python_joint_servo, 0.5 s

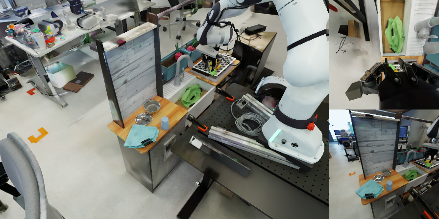R joints -21 50 -11 -102 18 151 47, 542 -333 132, 1 1 -100, 100 0 1, 41. Camera -13 716 898, 48 -53 -70, -74 -67 0
arm.servo_j([-0.361, 0.866, -0.191, -1.779, 0.313, 2.637, 0.812])
arm.gripper.move(0.041)

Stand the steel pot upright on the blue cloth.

arm.servo_j([-0.142, 0.696, -0.110, -2.088, 0.260, 2.824, 0.795])
